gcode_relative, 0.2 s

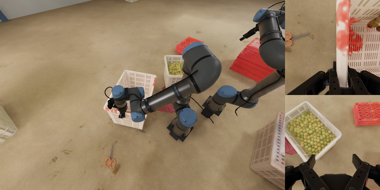R 264 -588 601, 49 15 -86, 26 -96 -2, 88. L 296 576 272, 0 1 -100, 72 -69 -1, 19. Camera -135 668 1096, 51 -31 -80, -52 -86 0

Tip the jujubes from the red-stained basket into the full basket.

T2 G91 G1 X-8.0 Y6.9 Z-13.2 A-1.1 B-1.4 C0.1 S0.2
